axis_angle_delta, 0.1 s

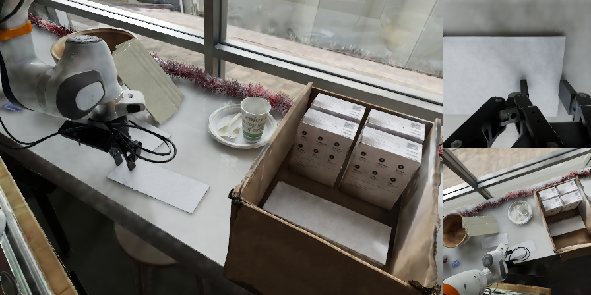R 346 45 14, 2 -5 -100, -36 93 -6, 40. Camera 134 -542 603, 52 53 -68, 73 -69 2

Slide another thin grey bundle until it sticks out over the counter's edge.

position: 0.6 -2.3 0.0; rotation: -0.15 0.20 0.97 0.5
